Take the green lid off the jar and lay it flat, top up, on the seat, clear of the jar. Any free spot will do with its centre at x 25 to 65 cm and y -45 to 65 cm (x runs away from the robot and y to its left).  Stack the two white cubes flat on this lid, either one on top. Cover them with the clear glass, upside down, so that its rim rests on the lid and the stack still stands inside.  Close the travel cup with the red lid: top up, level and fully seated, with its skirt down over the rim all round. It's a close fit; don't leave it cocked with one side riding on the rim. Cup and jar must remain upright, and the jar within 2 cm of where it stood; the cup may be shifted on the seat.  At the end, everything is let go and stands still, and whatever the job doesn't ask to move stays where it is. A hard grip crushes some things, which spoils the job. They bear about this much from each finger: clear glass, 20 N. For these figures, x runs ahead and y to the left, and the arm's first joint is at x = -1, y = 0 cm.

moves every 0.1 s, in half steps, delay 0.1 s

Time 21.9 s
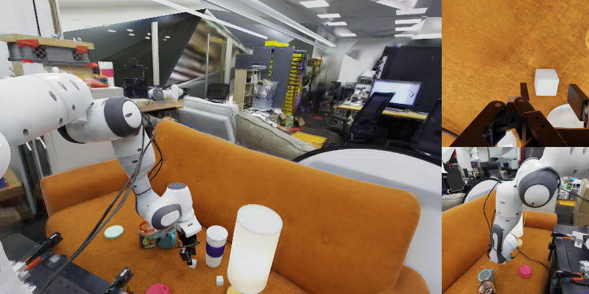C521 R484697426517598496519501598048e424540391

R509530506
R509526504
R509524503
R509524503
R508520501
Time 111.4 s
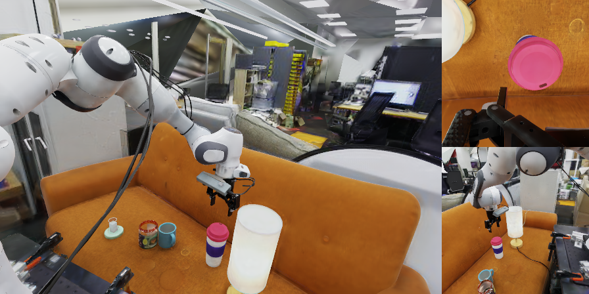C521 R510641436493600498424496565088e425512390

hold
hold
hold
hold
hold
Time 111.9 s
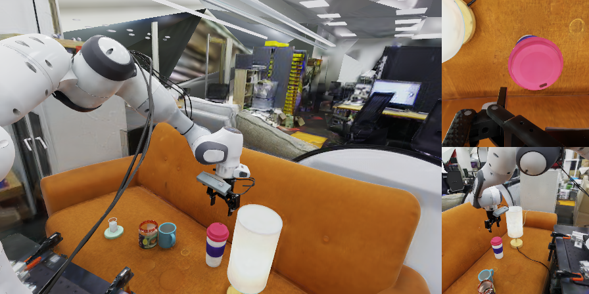C521 R510641436494600498424496565088e425512390

hold
hold
hold
hold
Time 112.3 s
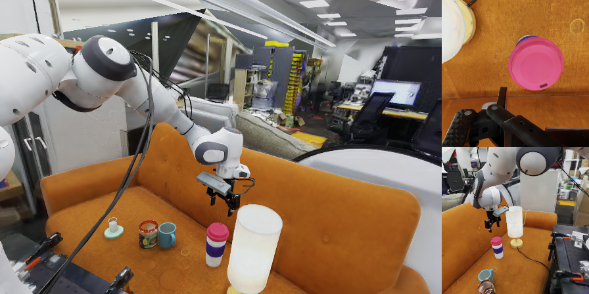C521 R510641436494600498424496565088e425512390

hold
R501500504
done
